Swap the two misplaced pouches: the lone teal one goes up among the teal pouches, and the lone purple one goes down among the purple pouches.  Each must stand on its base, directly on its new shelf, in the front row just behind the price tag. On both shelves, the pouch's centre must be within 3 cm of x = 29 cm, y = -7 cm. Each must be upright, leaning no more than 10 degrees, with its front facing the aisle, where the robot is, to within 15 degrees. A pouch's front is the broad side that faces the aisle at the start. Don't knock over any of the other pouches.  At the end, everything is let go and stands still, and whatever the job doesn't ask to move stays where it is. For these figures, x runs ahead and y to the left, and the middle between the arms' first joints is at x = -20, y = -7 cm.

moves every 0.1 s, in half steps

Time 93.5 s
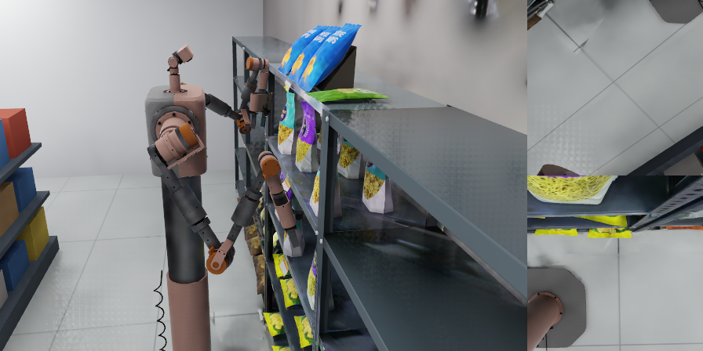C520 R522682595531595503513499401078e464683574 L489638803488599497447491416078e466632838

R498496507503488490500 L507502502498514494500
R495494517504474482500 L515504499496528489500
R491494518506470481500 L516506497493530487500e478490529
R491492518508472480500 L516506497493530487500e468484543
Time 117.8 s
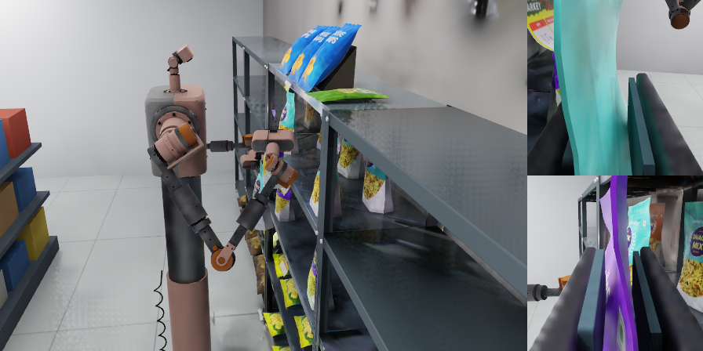C520 R506603669505484599600497495010e465680561 L493672742518500402402495482011e400675834

R487518481501496502491e470512498 L500474500
R489516481e475512500 L500474500e504500501
R493520486 L500476500
R495526493 L501474502
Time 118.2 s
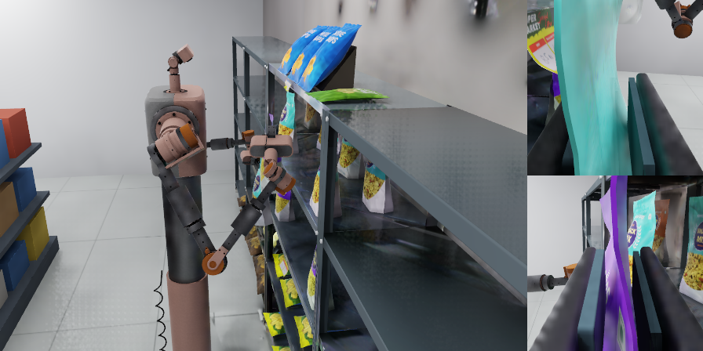C520 R505607666504484599600497496010e460682560 L493667742517500401402495483011e401675835

R496530495500498500491 L501474502
R495528493 L500474500500502500490
R495528493 L502474499
R496528495501498502491 L502474499
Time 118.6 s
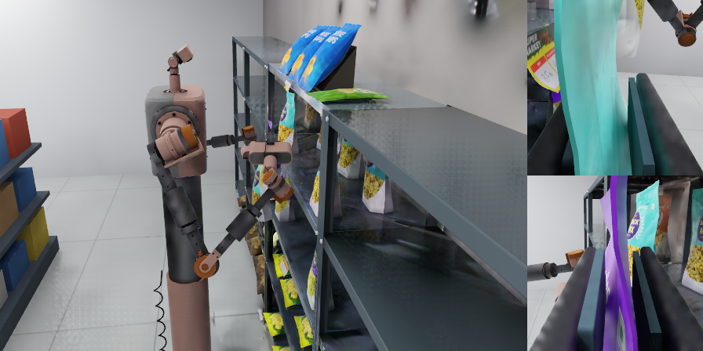C520 R504613664503484599600497497010e453684559 L493661742516500401401495484011e403673837

R497530499 L500476500
R498530501 L501476502
R498530501 L501474502
R498530501 L503474501500502500490
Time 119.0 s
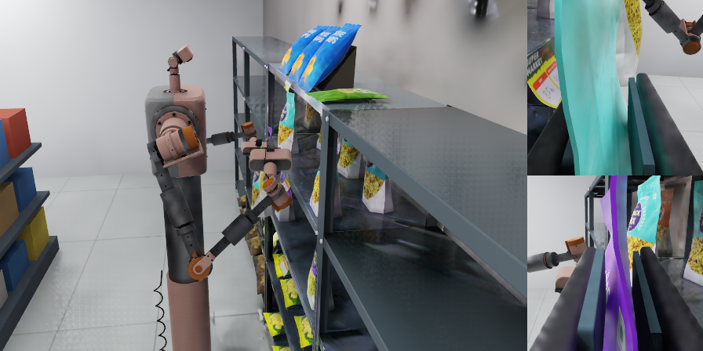C520 R503619664502484599600497497010e448685560 L493656742516500401401495484011e404672839

R498530501499498503491e479510514 L502474499
R498528501e480510516 L500476500
R500526500 L501476502
R500528500 L504474501
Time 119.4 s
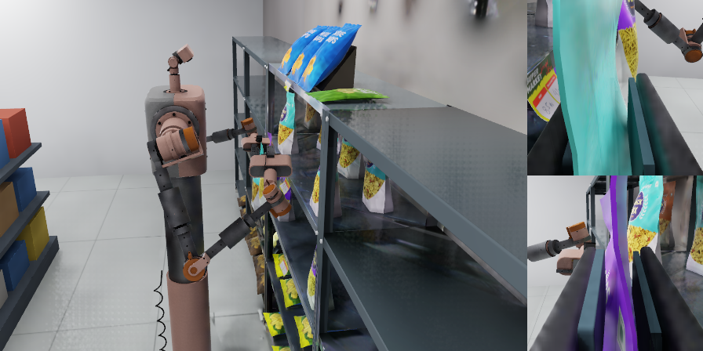C520 R503625664502484599600498498010e444687562 L494651742515500401401495485011e407670840

R500530500500498500491 L504474501
R498530501 L504474501
R498530501 L504474501500502500490
R498528501 L504476501
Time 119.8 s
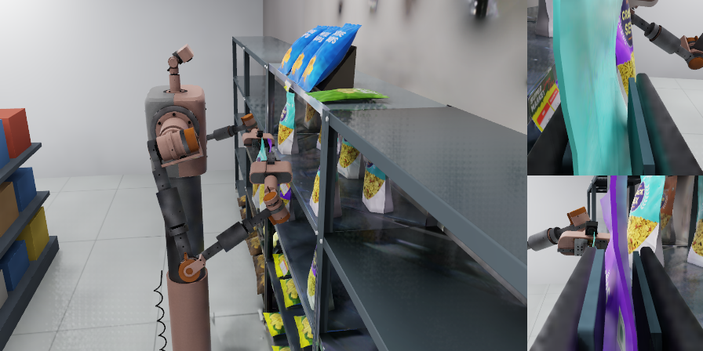C520 R504631664501484599600497498010e440688562 L494645742514500401401495486011e409668842

R498528501 L503476501
R496530499 L504474501
R497530499 L504474501
R498530501501498502491e484506514 L504474501
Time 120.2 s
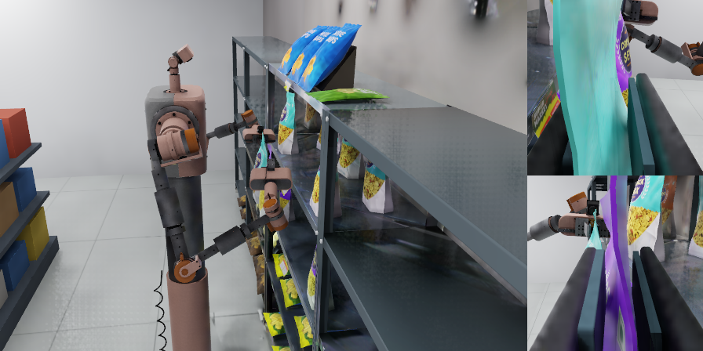C520 R503637664501484599600497498010e436688563 L495640742514500401401495486011e412667843

R498528501e486506515 L504474501
R498526501 L505476502500502500490
R498528501 L505476502
R498530501 L504474501
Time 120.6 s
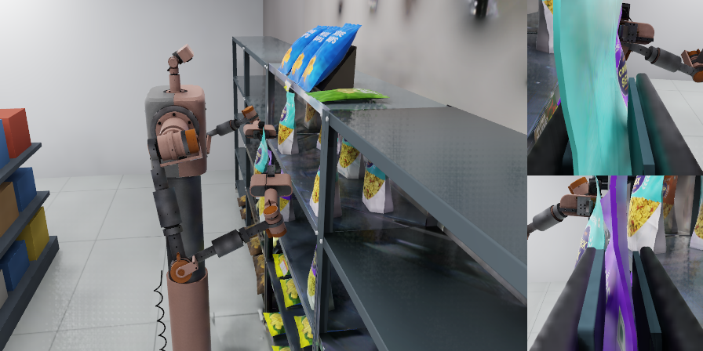C520 R504643664501484599600497499010e433689565 L496635743513501401401494487011e415665845

R498530501501496502491 L504474501
R496528501 L504474501
R496528501 L504474501e514480516
R496528501 L504476501e514480516
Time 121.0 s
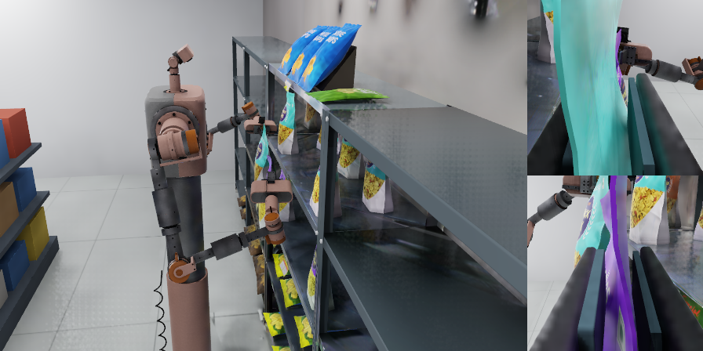C520 R503649664500484599600498500010e431690566 L496630742513500401401495487011e418662847

R498528501 L504476501
R498528501 L506474500500502500490
R496528501 L506474500
R496528501 L507474502
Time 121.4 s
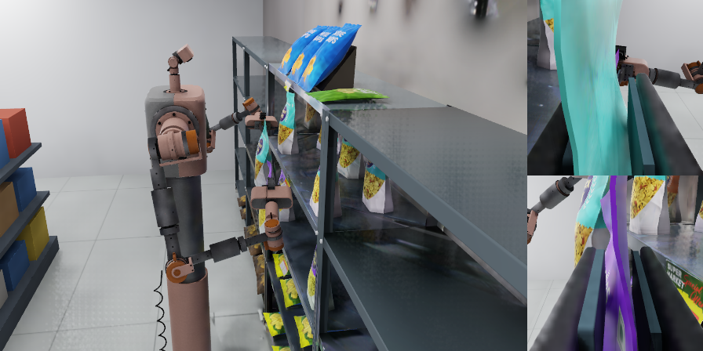C520 R504655664500484599600498500010e429690566 L497624742512501401401495488011e421659848

R496530501 L504474501
R496528501 L504476501
R496528501e495504515 L506476500
R498528501500496500491e495504517 L508474497
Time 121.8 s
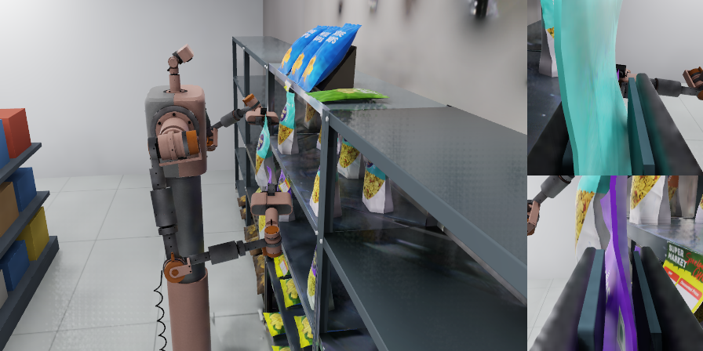C520 R504661664499484599600498500010e427690568 L498619742512501401401494488011e424657850

R498528501 L508474497
R497528499 L508474497
R497528499 L508476497
R496526501 L506476498500502500490
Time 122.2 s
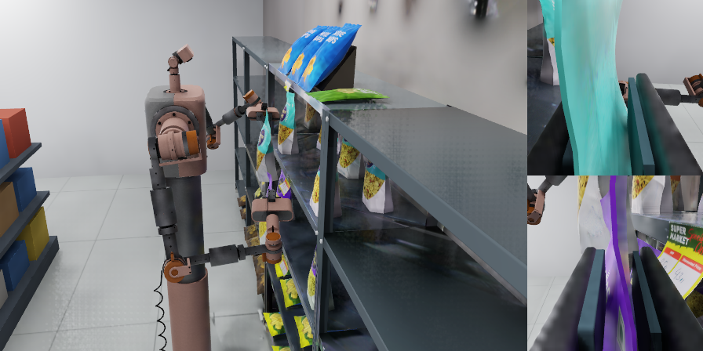C520 R504667664499484599600497501010e426690569 L499614742511501401401494489011e428654850

R496526501 L508476497e519478510
R496528501 L511476494e519478510
R496528501 L511476494
R496528501 L511476494
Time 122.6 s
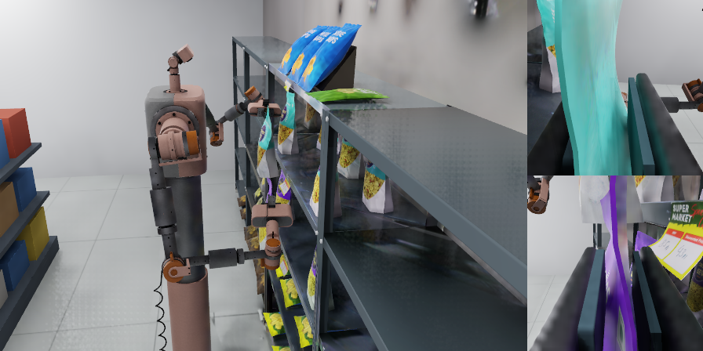C520 R504673664499484599600497501010e425691570 L501609740511501401401494489011e432650851

R498528501 L510476492
R498526501 L510478492
R499526503 L512480492
R499528504500496500491 L512482487
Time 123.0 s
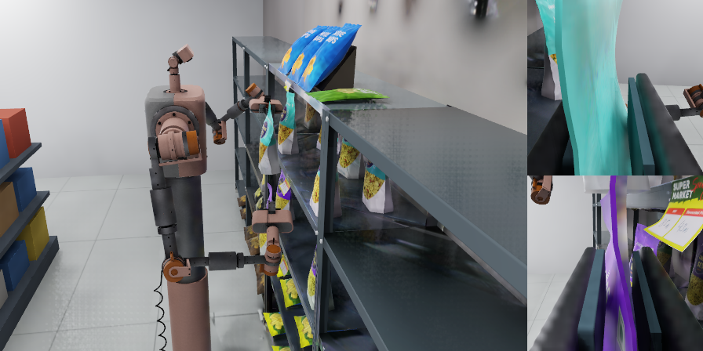C520 R504679664499485599600497501010e425691571 L502605738511501401401494489011e436648851

R499528504 L514482485
R501526504e504504518 L514484486
R502526506e503504520 L514484486
R502524506 L514484486e518480504
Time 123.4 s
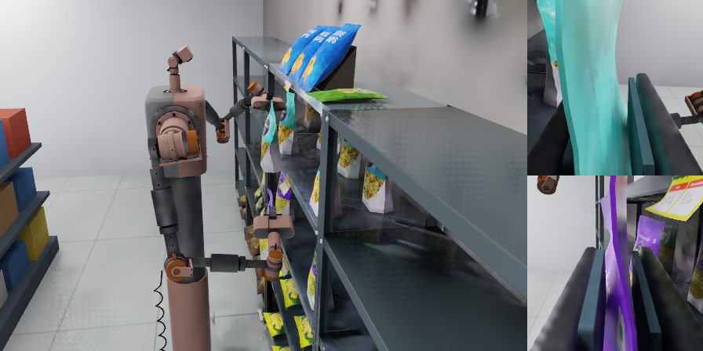C520 R505685665498485599600497502010e427691574 L505602735511500401401494489011e441646850

R505522507 L515488482e518480502
R508522510 L516492479
R511522513 L516494479
R511522513 L516494479
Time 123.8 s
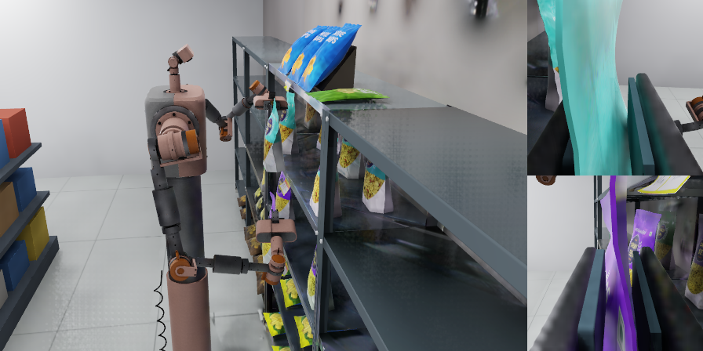C520 R508689667498485599600497502010e429692576 L507600731511501401401494489011e445643849

R508520512 L516496479500498500490
R508520512 L514496480
R514514514 L514496480
R517510517 L516498479498498501490
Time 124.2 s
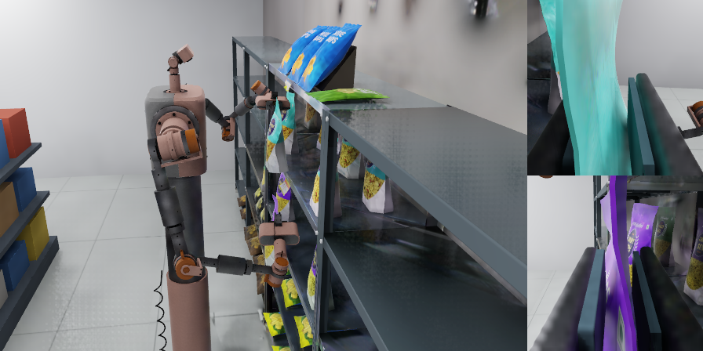C520 R511693669498485599600498502010e433692579 L510599727512501401401494488011e449643847

R517508517 L516500479
R517508519 L515500478e516488497
R517508519 L515500478500498500490e516484498
R515508518 L516500479
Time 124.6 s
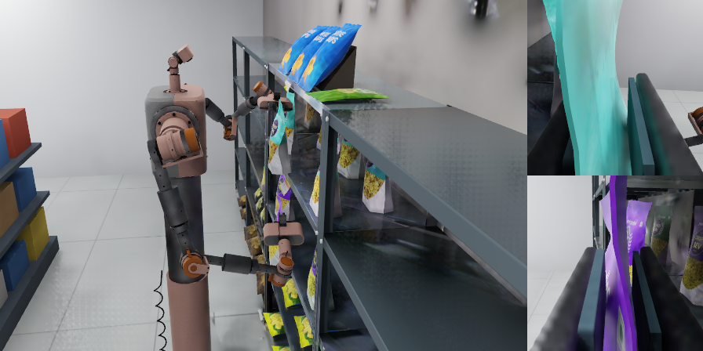C520 R515695673498485599600498502010e438692582 L513599722512500401401494488011e453641846

R517504517 L519500483500496500490
R519500519 L519500483
R519500519 L520500484499496498490
R517500519501500502491 L522498484
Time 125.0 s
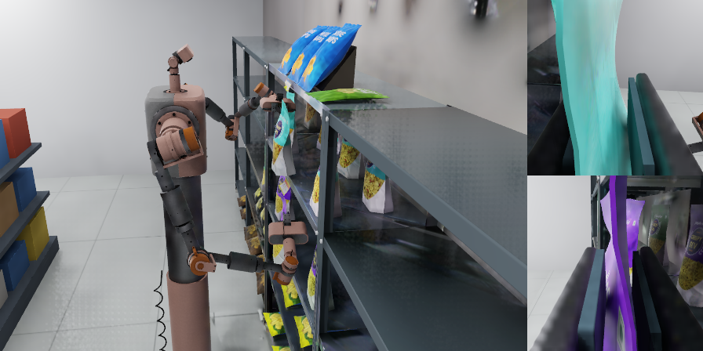C520 R519696677498485599600498502010e442691585 L516600718515500401401495485011e456640844

R517500519e515498524 L521498482500496500490
R517498519 L521500482500494500490e514486497
R519496519 L524500489500494500490
R519496519502500499491 L526500495500492500490
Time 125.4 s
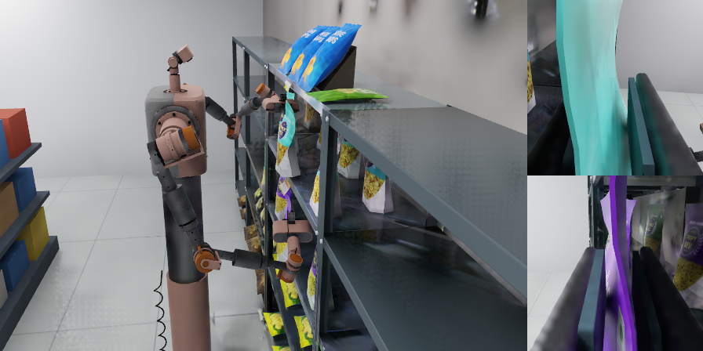C520 R524696680499485599600498501010e446691589 L521600715518500402402494482011e458638843

R519498519 L528500496500492500490
R519498519 L528500494500492500490
R519498519 L528500494500492500490
R515498518 L524500496500494500490
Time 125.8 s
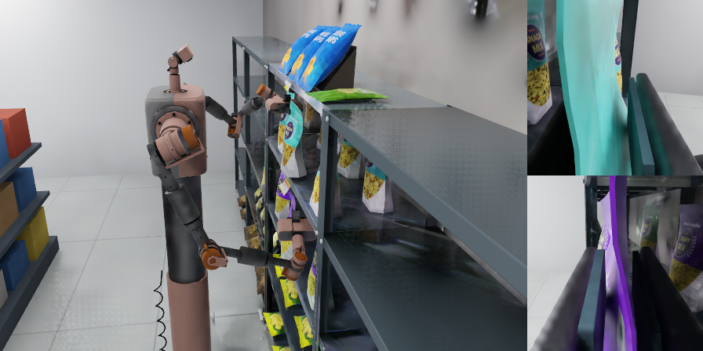C520 R528696684499484599600498501010e451690592 L526600714523500403403494477011e460637842

R514498516500500500491 L523500498500494500490
R514498516 L523498500500492500490
R514498514 L523498500500492500490
R511498513 L522500501499494498490
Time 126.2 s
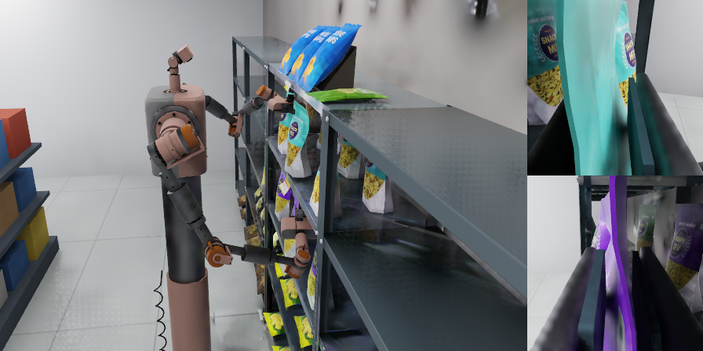C520 R532696687499485599600498500009e455689594 L530600714528500404404494472011e461635842

R510498511 L520500502499494498490
R508498512 L517500500e503482508
R508498510 L515500501500496500490e503480508
R505498509 L513500502501494502490
